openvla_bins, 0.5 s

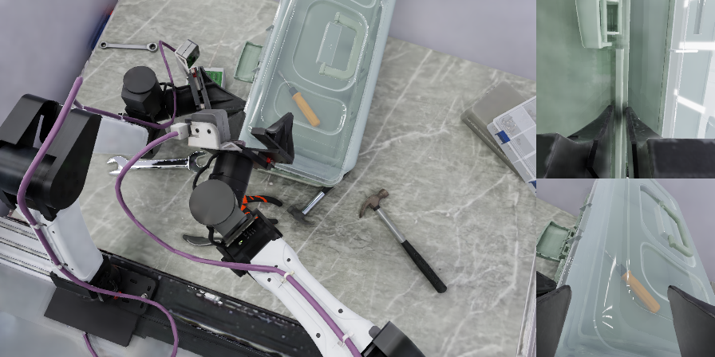R -10 -102 575, 26 -95 20, 85 12 -52, 89. L -54 -151 703, 95 -26 14, 9 -21 -97, 11. Camera 763, 1 -21 -98

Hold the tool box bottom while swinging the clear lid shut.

109 129 136 125 132 113 255 131 131 128 128 129 131 0
